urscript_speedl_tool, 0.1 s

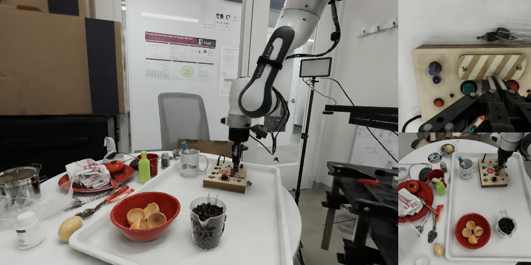R 150 280 712, 0 100 -1, -30 -1 -96, 0. Camera 336, 0 19 98, 100 -2 0

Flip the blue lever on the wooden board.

speedl(in_tool([0.037, -0.045, 0.005, 0.00, 0.00, 0.00]), a=5)
rq_move(255)
